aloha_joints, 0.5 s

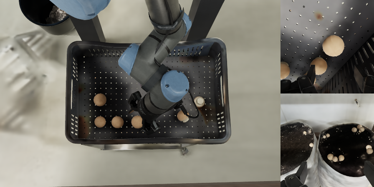R joints -56 -35 -134 -48 64 18, 377 -306 1372, 84 4 -54, 3 -100 -1, 88. L joints 140 -143 -112 -24 68 -69, -498 24 734, -19 35 -92, -86 -50 -1, 64. Camera -626 -3 1892, 19 1 -98, -1 -100 -1
[2.449, -2.493, -1.960, -0.414, 1.194, -1.203, 0.73, -0.976, -0.612, -2.337, -0.835, 1.116, 0.320, 1.00]

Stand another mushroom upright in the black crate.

[2.458, -2.495, -1.937, -0.418, 1.253, -1.204, 0.73, -0.976, -0.612, -2.337, -0.835, 1.116, 0.320, 1.00]
